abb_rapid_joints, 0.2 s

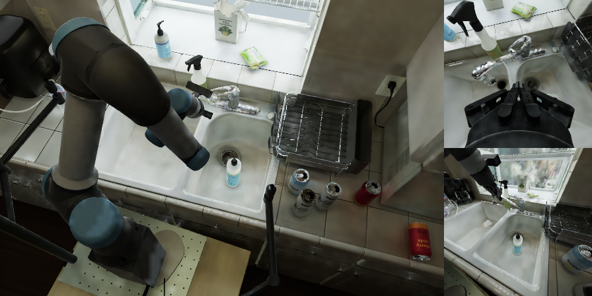R joints -209 -59 134 -194 -79 -13, 550 -101 194, 51 -7 -86, -22 -97 -5, 1. Camera -156 -377 1210, 48 14 -86, 26 -97 0
MoveAbsJ [-209.3,-58.8,133.5,-194.1,-79.0,-13.1], vmax, fine, tool0;
g_MoveTo 1.1;

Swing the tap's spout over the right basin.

MoveAbsJ [-197.8,-62.0,125.1,-182.5,-90.7,4.5], vmax, fine, tool0;
g_MoveTo 0.0;
